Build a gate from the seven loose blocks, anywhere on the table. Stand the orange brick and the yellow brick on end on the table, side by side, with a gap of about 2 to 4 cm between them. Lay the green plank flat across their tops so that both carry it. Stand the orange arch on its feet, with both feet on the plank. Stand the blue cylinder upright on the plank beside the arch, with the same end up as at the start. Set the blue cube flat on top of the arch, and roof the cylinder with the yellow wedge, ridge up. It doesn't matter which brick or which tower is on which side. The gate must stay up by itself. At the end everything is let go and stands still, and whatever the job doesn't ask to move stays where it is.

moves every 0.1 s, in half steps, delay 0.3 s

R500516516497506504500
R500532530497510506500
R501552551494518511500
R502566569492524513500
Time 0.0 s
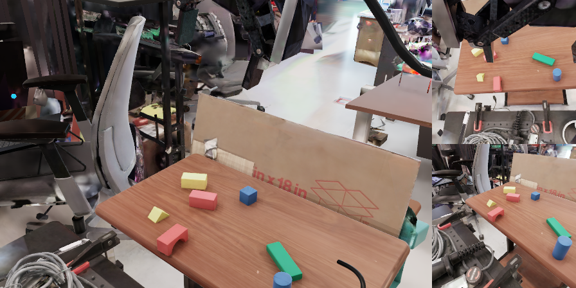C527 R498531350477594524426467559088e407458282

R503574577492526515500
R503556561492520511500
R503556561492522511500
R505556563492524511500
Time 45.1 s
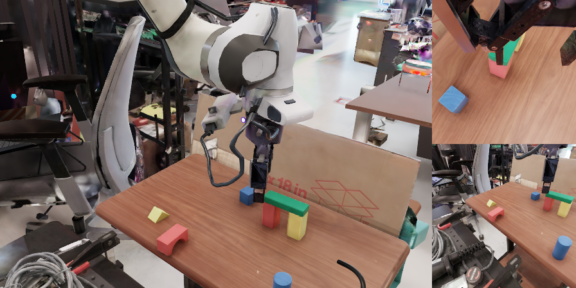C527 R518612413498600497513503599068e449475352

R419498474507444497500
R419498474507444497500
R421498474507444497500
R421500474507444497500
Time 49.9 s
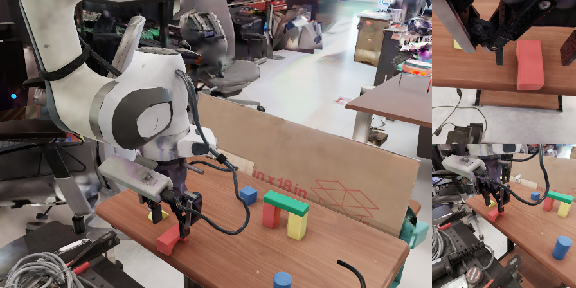C527 R477628403500600500419500559068e442469348

R507518507
R505516505
R505516505
R505516505
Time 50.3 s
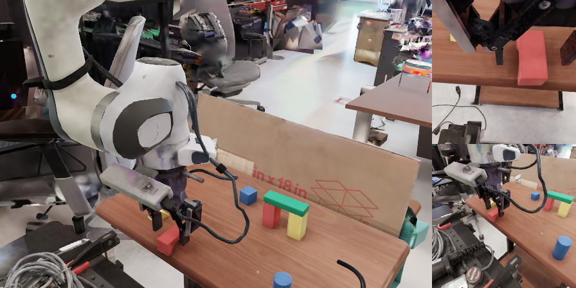C527 R477630402500600500419500559068e443470350

R505516505502500500460
R505516505502500500460
R506516503500500500460
R506512503500500500460
R503506507500500500460
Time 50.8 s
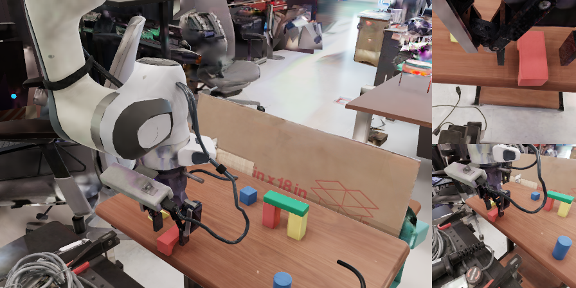C527 R477631402500600500419500559056e444471350

R503502508500500498462
R503478507500500500470
R501458504500500500470
R500422502500508500470
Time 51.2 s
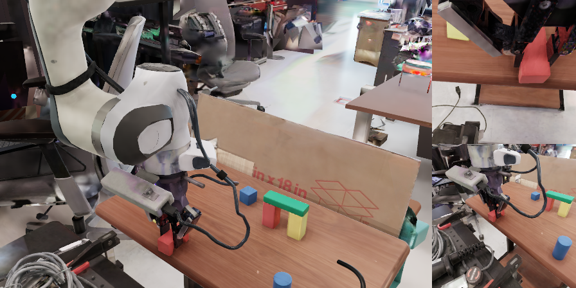C527 R477633402500600500419500559030e444472351

R498392498498516500490
R495378493498530502490
R494378487496542501490
R500396486496550501490
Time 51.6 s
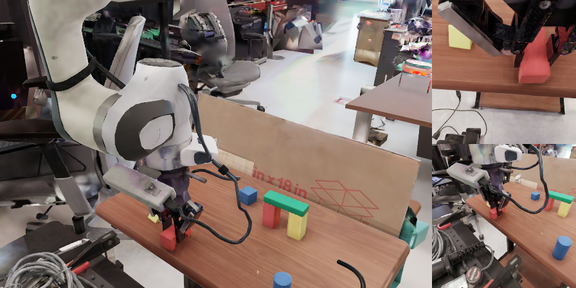C527 R478628405500600502420499561030e443469348

R506418485496554501490
R526444488496556501490
R543462494496556501490
R558474502496558501490
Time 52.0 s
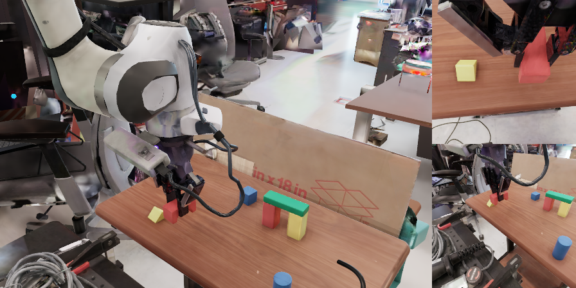C527 R481614406501600503435499576030e438464341

R565478509495558503490
R568484516495558503490
R570490518495558503490
R572492521495558503490
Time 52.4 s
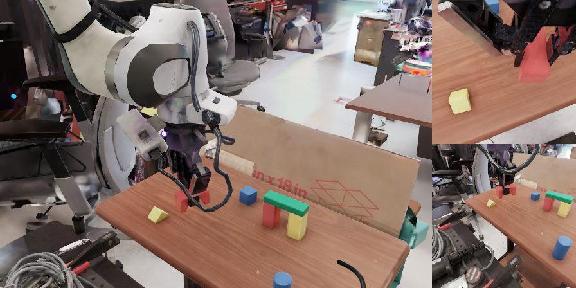C527 R489609407502600503457498590030e438463339

R572494521495558503490
R572494521495558503490
R574494521495558505490
R574492521495558505490
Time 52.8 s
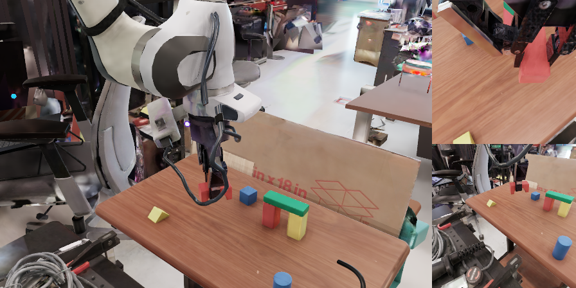C527 R500608410502600504483497599030e441465342

R574492521495558505490
R576492521495558503490
R576492521495558503490
R576492521495558505490
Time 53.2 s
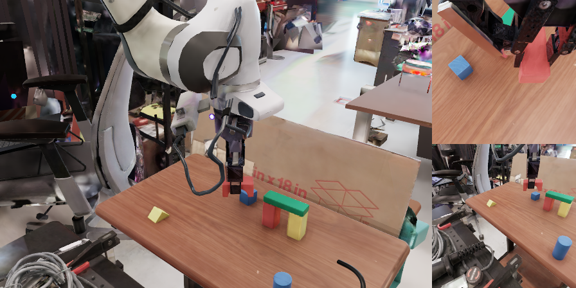C527 R511607413503600504510496599030e444468346

R572492521495556505490
R552494516495542505490
R547496513495538503490
R541498512495536503490
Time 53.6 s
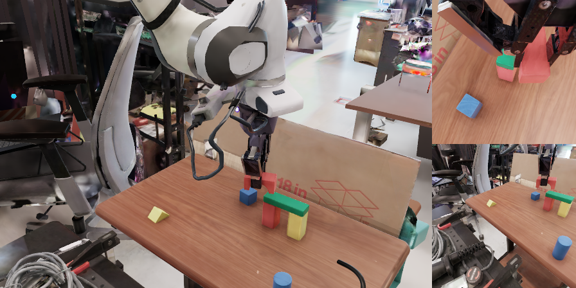C527 R522606417503600504536495593030e447472350

R537496509495534505490
R529496506495528505490
R520502503495520505490
R510508501495514503490
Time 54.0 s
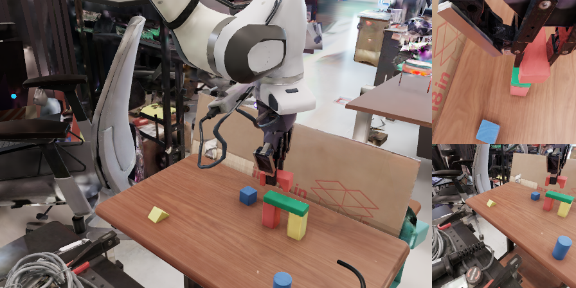C527 R529606419503600504551495586030e449476354

R502512498493510503490
R498514498493508503490
R498514498495508503490
R498514500495508503490
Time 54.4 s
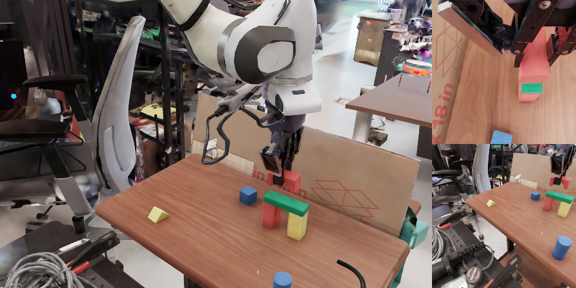C527 R532608420503600503556496583030e451479356

R500508500498506502490
R500502500498506502490
R500496502498506502490
R502492502498506502490
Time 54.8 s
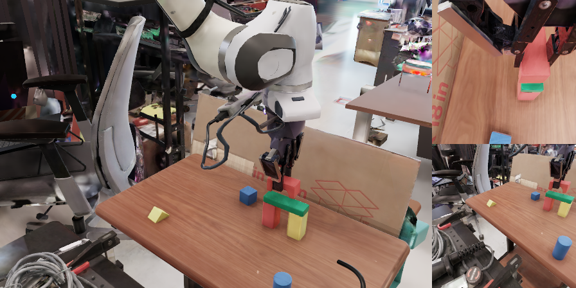C527 R532611419502600502557497582030e452480357

R502492502
R500492500498506502490
R498494498
R497496495
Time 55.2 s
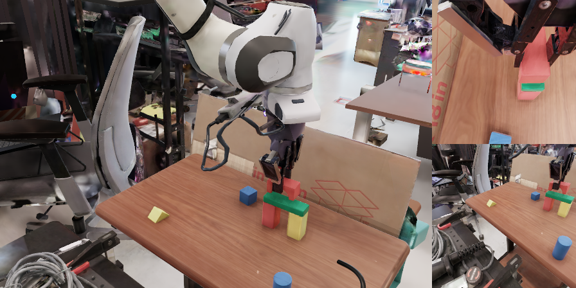C527 R532611420502600502557497582030e452481357

R497496495
R498498498
hold
hold
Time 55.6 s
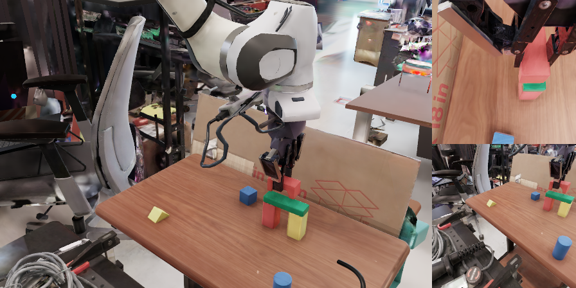C527 R532611420502600502559498581030e452481357

hold
hold
hold
hold
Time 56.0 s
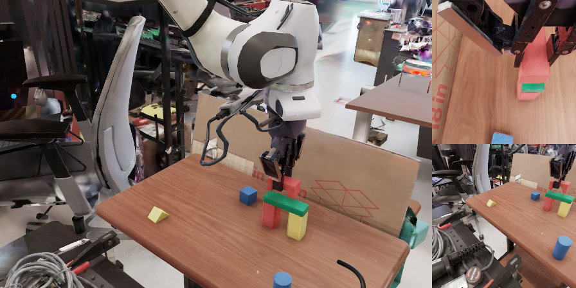C527 R532610420501600501559498581030e452481358

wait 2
R498504498
R494510497498500502490
R490514497
R488518496
R490516499497500504490
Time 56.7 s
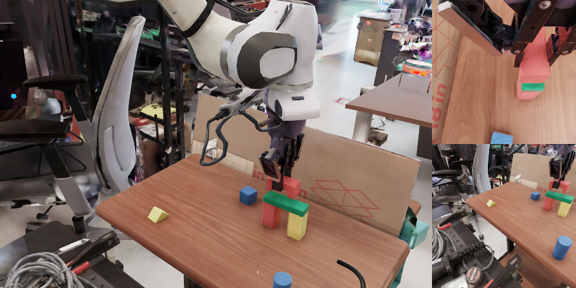C527 R532611420501600501559499581030e452481358

R492512499
R494506501
R497502504
R497500504
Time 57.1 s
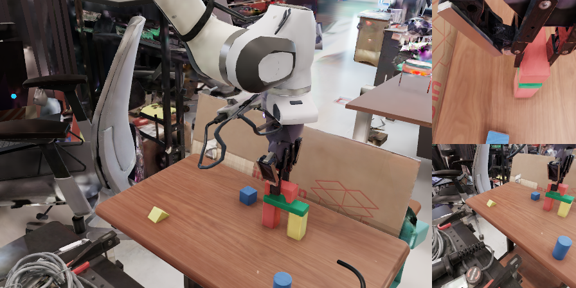C527 R531613419500600499559501581030e452482359

R497500504
R497500504
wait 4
R498500502502500500539
R500500502502500500539
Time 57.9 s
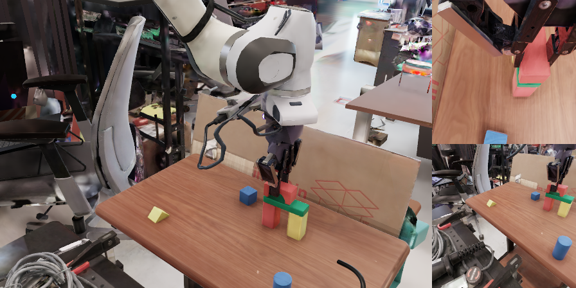C527 R530613419500600499559501581030e452482359

R500500500502500500539
R502500500502500500530
R502480500502500500522
R502458500502500500513
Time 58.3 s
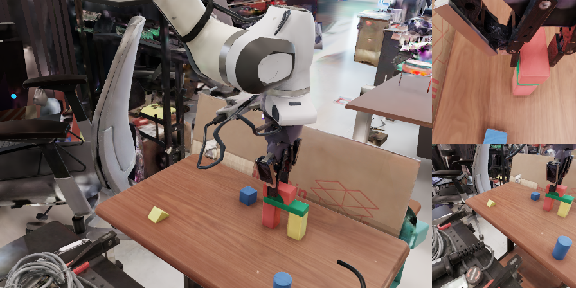C527 R530613419500600499559501581046e452482359

R499422494500504500505
R494390485500506500500
R491402452498512500500
R487428419498516500500
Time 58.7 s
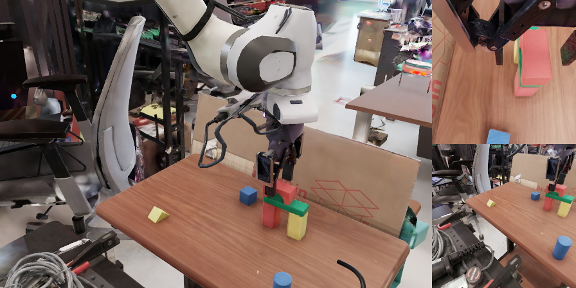C527 R531611420499600500559500580068e452481357

R482464417496514499500
R476496403496514499500
R474514399496514497500
R475520393497516495500
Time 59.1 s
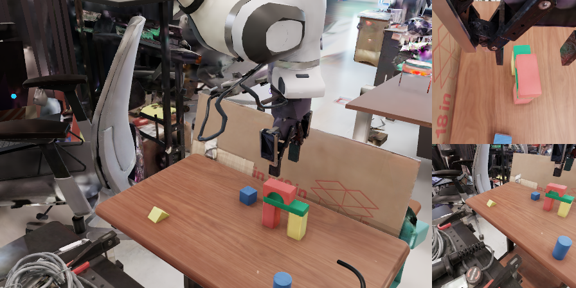C527 R532599415499600501565500576068e450475353

R478522390499516496500
R478518390499518494500
R477516392501518494500
R477514394503518494500
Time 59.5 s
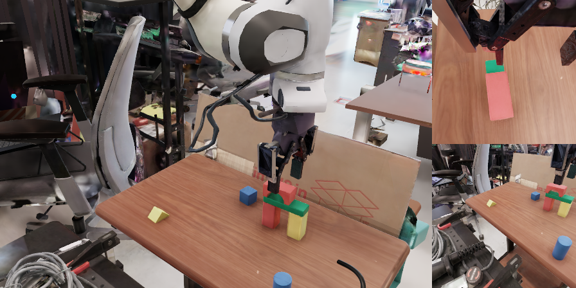C527 R530603402498600499571502570068e449472348

R477514394503516496500
R477514394503518496500
R478514402505516497500
R480512414505516495500
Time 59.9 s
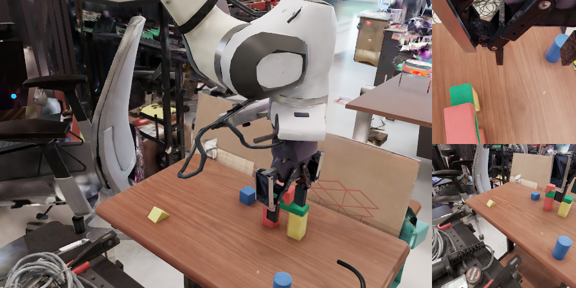C527 R529608387498600498577503563068e448469345

R480508428505512495500
R482506441505510495500
R483502453505508497500
R485498465505504497500
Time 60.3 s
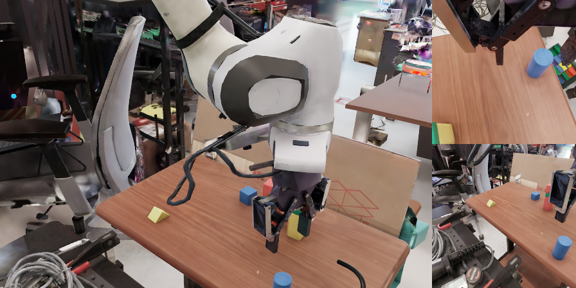C527 R528612374498600497583503556068e449468341

R489500476505502497500
R490502484505500495500
R492506489505498495500
R494510489505498497500
